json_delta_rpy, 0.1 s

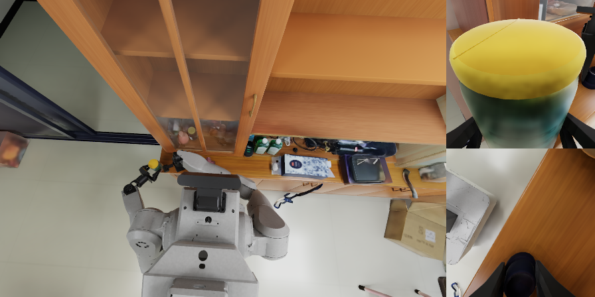R 354 275 -5, -13 21 -97, 86 50 -1, 28. L 343 424 22, 80 -55 -26, -57 -82 0, 67. Camera 51 -44 1274, 34 2 -94, 6 -100 0

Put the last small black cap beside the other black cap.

{"right": {"position": {"x": -0.9, "y": 0.6, "z": 0.5}, "rotation": {"roll": -0.1, "pitch": 0.0, "yaw": 0.0}, "grip": 0.10}, "left": {"grip": 0.29}}
